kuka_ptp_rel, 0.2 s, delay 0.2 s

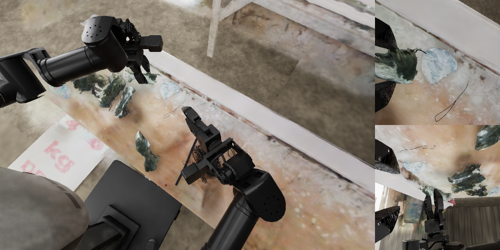R joints -13 -33 -4 -86 38 -69 42, 461 -154 197, 41 85 -34, 15 31 94, 55. L joints -61 13 -56 -69 -38 69 -89, 570 109 108, 9 -13 -99, -91 -41 -3, 52. Camera 247 -292 755, 31 19 -93, 50 -87 -1

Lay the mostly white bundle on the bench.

R: GRIP(55.8)
L: PTP_REL {A1 1.38, A2 2.55, A3 -1.09, A4 -5.49, A5 -0.67, A6 1.06, A7 -1.75}
L: GRIP(14.7)
